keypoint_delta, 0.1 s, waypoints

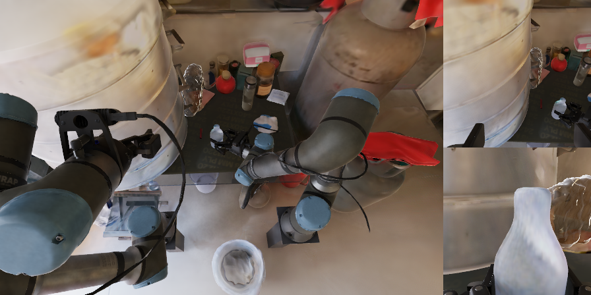R -26 985 614, -81 14 57, 57 0 82, 63. L -197 429 269, -7 62 78, 100 1 8, 88. Camera 1600, 0 87 48, 100 0 0

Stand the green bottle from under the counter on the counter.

R500503500523500532477500468 L500501500499499500499499500
